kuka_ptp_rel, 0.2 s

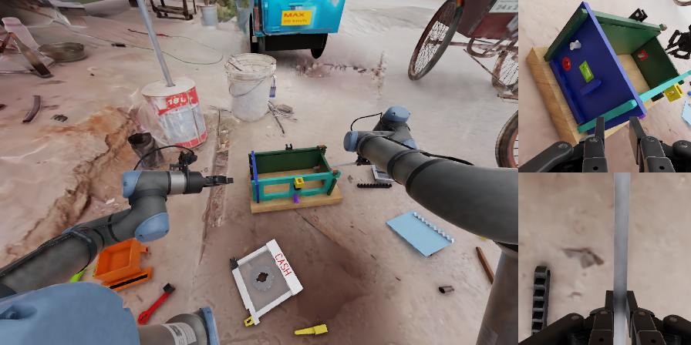R joints -91 -129 -76 -56 92 -102, 764 -444 87, 17 3 -99, 97 17 17, 12. L joints -64 -87 -134 -35 32 25, 517 161 217, 48 -71 -52, -33 -69 64, 24. Camera 94 4 750, 66 6 -75, 6 -100 -3

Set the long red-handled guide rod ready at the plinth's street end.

R: PTP_REL {A1 0.20, A2 0.11, A3 -0.18, A4 0.08, A5 -0.03, A6 0.19}
R: GRIP(0.0)
